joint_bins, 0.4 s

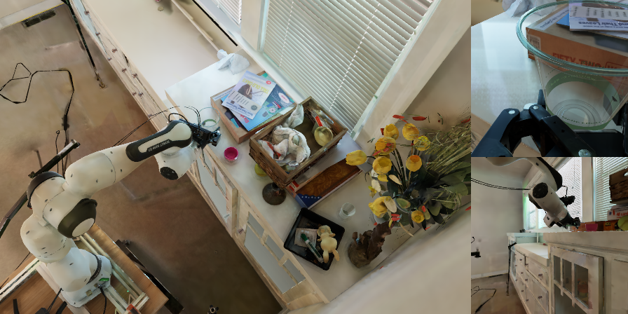R joints -8 11 8 -111 119 164 52, 747 -17 27, 88 26 -40, 28 -96 0, 66. Camera 239 -595 1245, 34 29 -89, 66 -75 0

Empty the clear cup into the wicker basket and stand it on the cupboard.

128 129 127 127 133 126 122 192
